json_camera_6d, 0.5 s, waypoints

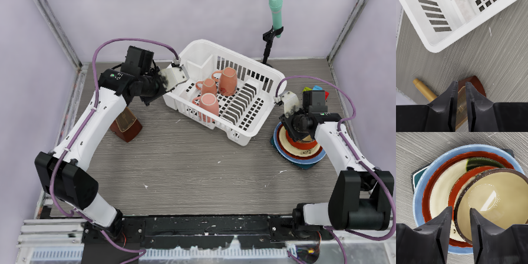R 337 0 969, -9 -3 100, 83 -55 6, 24. L -134 -125 883, 35 -10 93, 42 91 -6, 12. Camera 944, -2 -50 -87
{"right": {"position": [0.337, 0.000, 0.969], "rotation": [-0.550, -0.832, -0.071, 0.831, -0.553, 0.057], "gripper": 0.024}, "left": {"position": [-0.134, -0.125, 0.883], "rotation": [0.839, -0.409, -0.358, 0.417, 0.907, -0.057], "gripper": 0.012}}

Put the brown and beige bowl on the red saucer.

{"right": {"position": [0.342, 0.010, 0.883], "rotation": [-0.545, -0.837, -0.043, 0.834, -0.547, 0.076], "gripper": 0.024}, "left": {"position": [-0.134, -0.125, 0.883], "rotation": [0.840, -0.408, -0.357, 0.416, 0.907, -0.057], "gripper": 0.012}}
